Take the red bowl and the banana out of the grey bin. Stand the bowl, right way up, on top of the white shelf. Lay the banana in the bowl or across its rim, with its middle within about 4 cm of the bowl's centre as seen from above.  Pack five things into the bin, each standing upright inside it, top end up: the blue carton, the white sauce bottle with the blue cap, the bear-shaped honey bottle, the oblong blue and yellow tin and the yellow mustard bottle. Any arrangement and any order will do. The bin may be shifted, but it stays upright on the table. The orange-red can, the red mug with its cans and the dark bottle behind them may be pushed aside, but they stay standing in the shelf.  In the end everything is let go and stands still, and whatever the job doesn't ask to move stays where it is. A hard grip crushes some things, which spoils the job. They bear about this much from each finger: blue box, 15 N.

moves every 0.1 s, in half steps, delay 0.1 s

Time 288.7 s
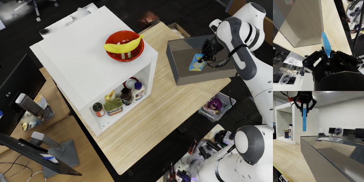C563 R585710404465594501495499400020e608656284

R486550578501578498500
R489564564501578498500
R489574551503578499500
R495584536503576499500
R498590521502576496500
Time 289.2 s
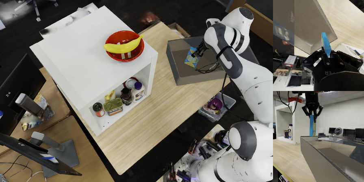C563 R582719418470594517447498415020e605656287

R502596505502576496500
R501600494503576495500
R502596479505568496500
R503592468506560497500
R504572462507542499500
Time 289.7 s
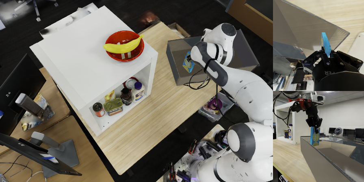C563 R583737422482595527414498450020e604656287

R504556459507526499500
R503536468507508499500
R500524478507496499500
R499516484505494498500
R498514487505492498500
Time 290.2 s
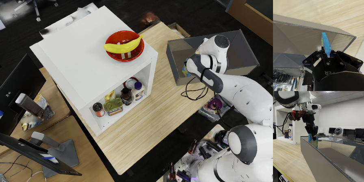C563 R583747419486595529407498463020e604656285

R498510487507492499500
R497508489508492497500
R497506489507494499500
R497504489505494498500
R497502489505494498500
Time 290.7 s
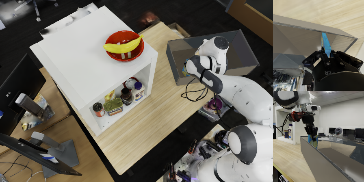C563 R583748418486595529407498463020e604656285

R497502489505494498500
R497502489505494498500
R497502489503494499500
R496502491
R497500494
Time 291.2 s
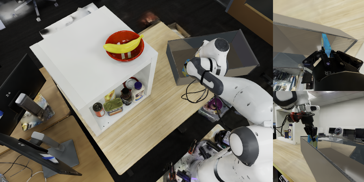C563 R583748418486594531408499460020e605656284

hold
hold
hold
hold
hold
R501500503500502500524
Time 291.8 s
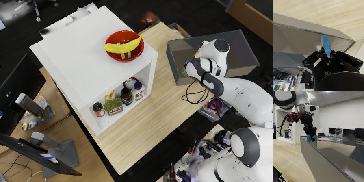C563 R583748417486594531409500459020e605656283

R501500503500502500524
R501500503500502500522
R502498501500502500513
R508456489500502500505
R514414473
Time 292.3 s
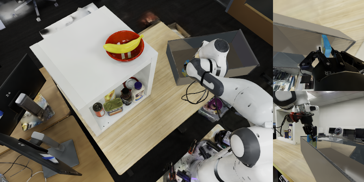C563 R583748417486594531409500459045e606656282

R516382461
R514362451
R478360425503508504500
R440366403507514504500
R392390380513520505500
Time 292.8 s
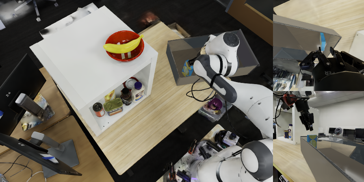C563 R583728410486593533408500461045e611656271

R358414362517524507500
R353440359518524505520
R360454363516526504520
R372460374516526504517
R378462384517528502508
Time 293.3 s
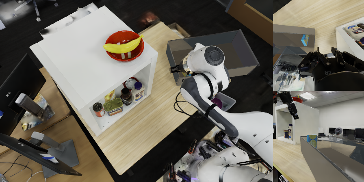C563 R553711387486588544404499472060e615659251

R380462389517528502500
R378462393518528500500
R376462396518528500500
R373460402518528500500
R377464417516528499500
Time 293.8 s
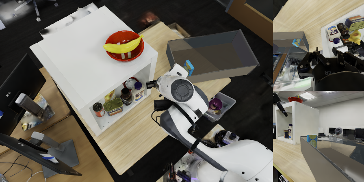C563 R525704364490582557401498486064e612663239

R380468432514526499500
R401488466510524498500
R414508495505520498500
R450534535499514497500
R477550560495508497500
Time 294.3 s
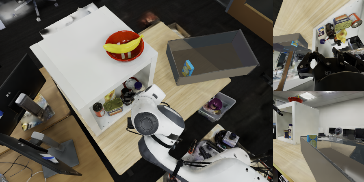C563 R506701351498575567400499498064e604664236

R495542561492504498500
R499528549493500501500
R496514529
R495506518
R494502511
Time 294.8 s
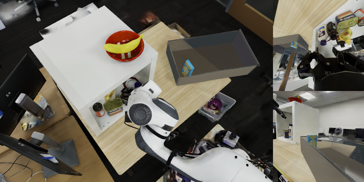C563 R506707358501576565400500501064e599662241

R493502510
R493502510
R493502510
R493502510
R495504509
R494502506
R496500503
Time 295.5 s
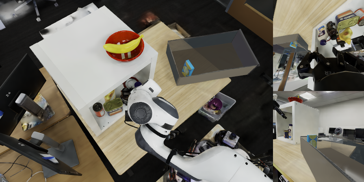C563 R505707359500576564400500500064e599661241

R496498498
R496498495
R496498495
R497500496
hold
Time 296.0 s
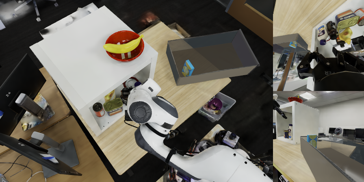C563 R505707359500576564400500500064e599661242

hold
hold
R502540530
R502580564
R502596578
